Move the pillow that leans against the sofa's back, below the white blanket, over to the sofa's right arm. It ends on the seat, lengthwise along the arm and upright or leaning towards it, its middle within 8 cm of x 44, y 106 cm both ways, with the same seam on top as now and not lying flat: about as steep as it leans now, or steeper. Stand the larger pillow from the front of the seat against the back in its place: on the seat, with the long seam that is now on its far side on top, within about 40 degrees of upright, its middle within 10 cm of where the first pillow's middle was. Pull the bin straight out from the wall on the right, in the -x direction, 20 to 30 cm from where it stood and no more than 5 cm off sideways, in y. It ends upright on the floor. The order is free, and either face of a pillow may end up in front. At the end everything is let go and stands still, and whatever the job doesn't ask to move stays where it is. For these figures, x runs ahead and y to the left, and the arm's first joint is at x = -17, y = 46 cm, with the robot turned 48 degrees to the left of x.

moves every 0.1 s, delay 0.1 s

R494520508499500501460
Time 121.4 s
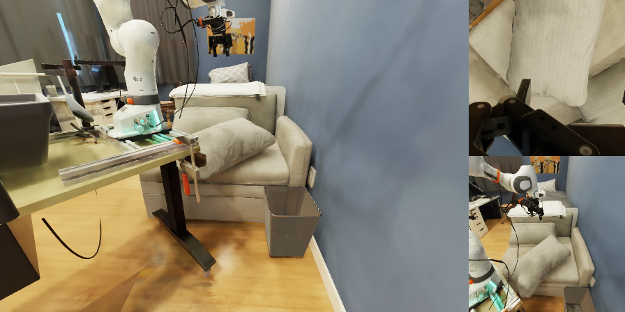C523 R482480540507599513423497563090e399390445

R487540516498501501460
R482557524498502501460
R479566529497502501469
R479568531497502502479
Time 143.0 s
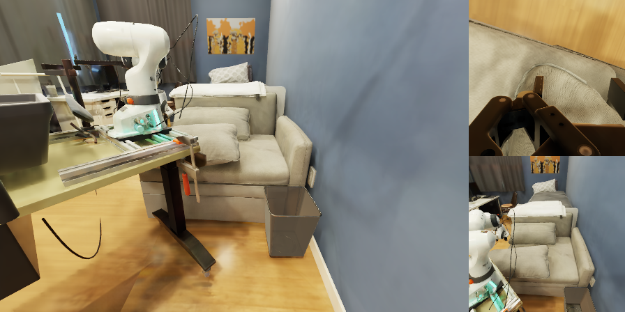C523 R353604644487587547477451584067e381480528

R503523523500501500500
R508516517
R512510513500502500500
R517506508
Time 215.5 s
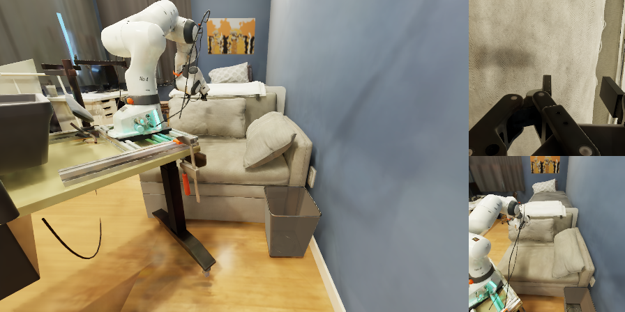C523 R442543657512561579510421560053e426443525

R519484390474513508518
R520489391476515509518
R521496393480516511515
R522501396483517511506
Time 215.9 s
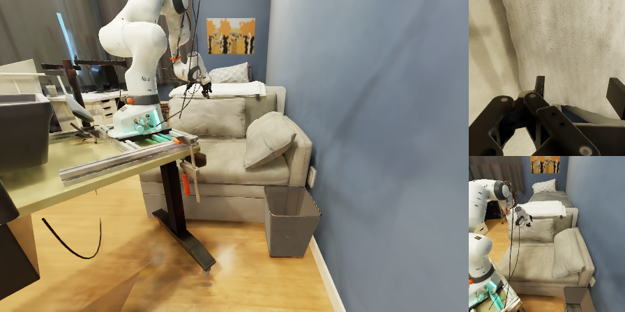C523 R453537629519577560524437574068e419419513

R525506400486518512500
R527509403488519512500
R528510406489519513500
R529510409490519513500
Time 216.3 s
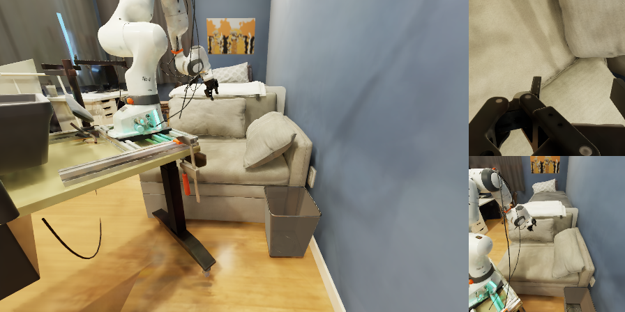C523 R467538599524586545545449573071e418408502

R531509412491519513500
R532508414491519513500
R532507416492518512500
R532507418492518512500
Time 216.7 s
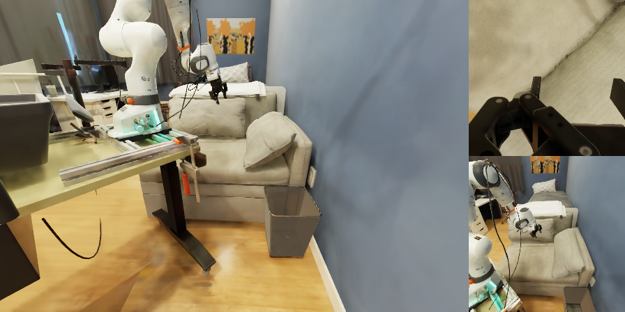C523 R481542570524592531566461565071e421402493

R532507420493519512500
R534507421493519512500
R535507423493518512500
R537508424493518512500
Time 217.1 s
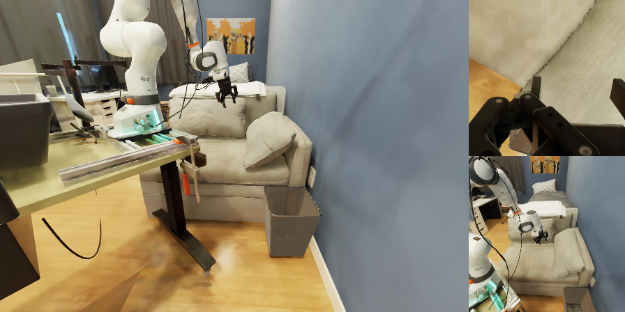C523 R493545546522596520580471552071e424399487

R538513428493517511500e518503496
R539518430494516510500e523509503
R540527436494514509500
R543537439494513509500
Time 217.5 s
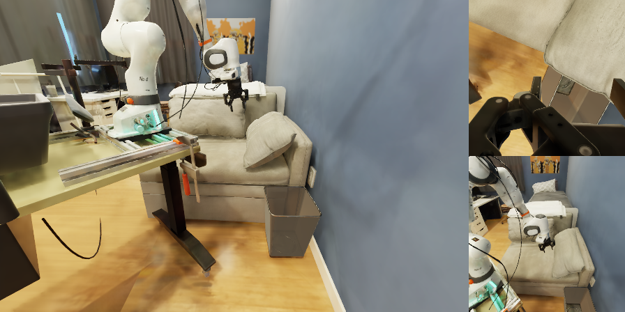C523 R507548516515599509594483531071e430399483

R547548444495511508500
R550557447495510508500
R549568453496508508500
R548577458497507508500
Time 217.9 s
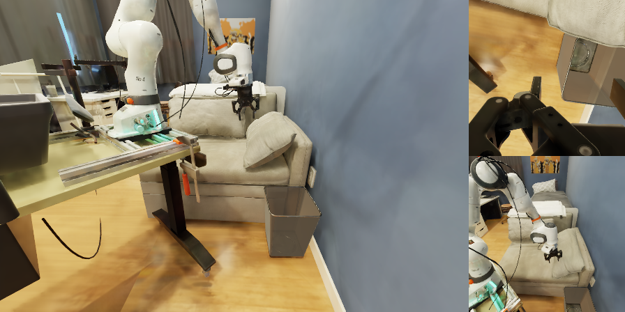C523 R518557494510599503598490515071e441405485

R547584462499506507500
R547589465500505507500
R544593470501504506500
R541594475502503506500
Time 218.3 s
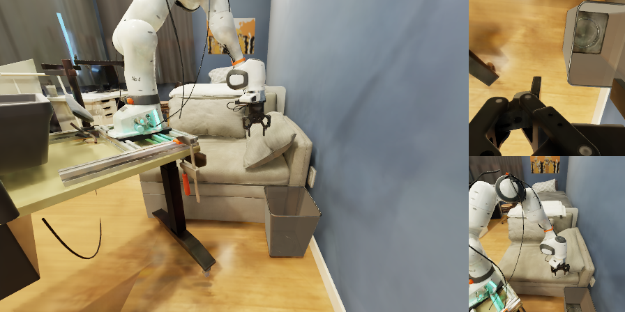C523 R530576477506600498600495504071e459421488

R534596484503502505500
R529598491503500505500
R521599500504499504500
R516600505504498503500
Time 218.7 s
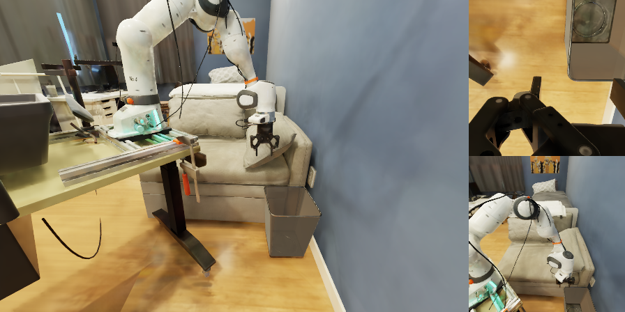C523 R538598466502600497600498498071e474441485

R513601509504497502500
R512601509504497501500
R511577511504497500500
R509554512504497499500
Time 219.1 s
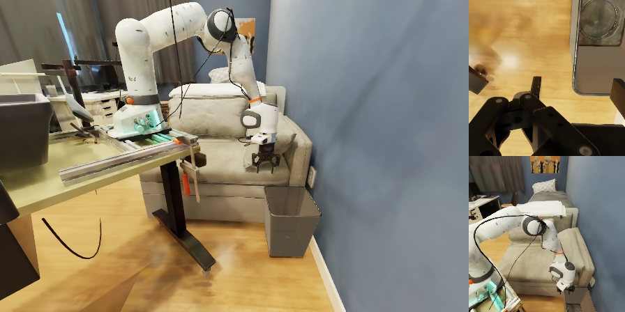C523 R540621463499600497600501498071e481461483

R509533514504497499500
R508520516504498499500
R506514516505498500500
R503514515504498500500
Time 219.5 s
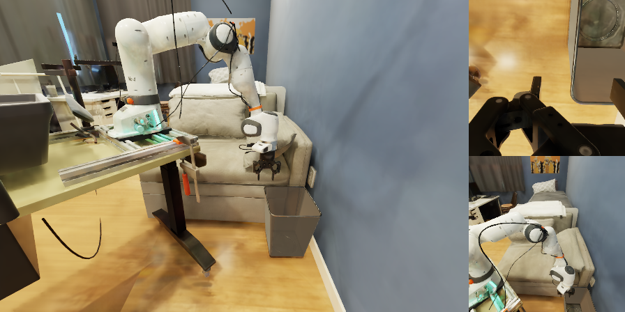C523 R542629463500600497600500498071e482470482

R500514511504498501500
R499511506
R499507502
R500503501
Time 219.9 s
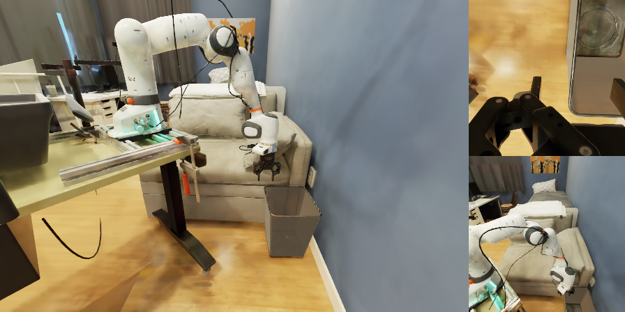C523 R542632466500600500600500499071e482472481

hold
R499498502
R498497501
R497498500
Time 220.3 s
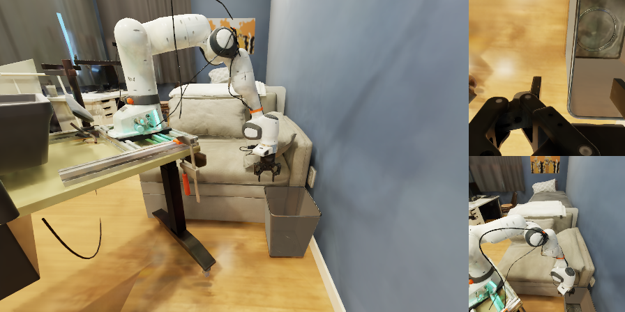C523 R543633466500600501600500500071e483473480

R497498500
R497498500
R498497500
R498497500
R498497499
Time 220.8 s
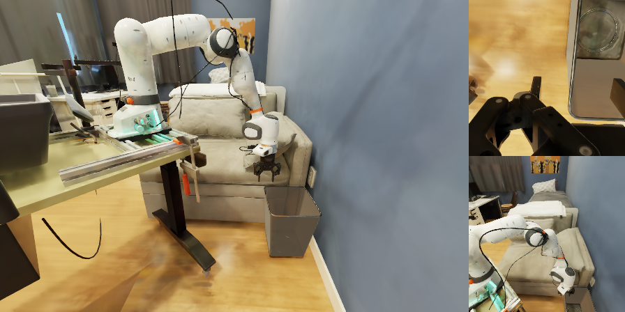C523 R542633467500600501600500500071e483474480

R498512499
R498527499
R499535499499499500500
R501547499
R503555499
R505552500
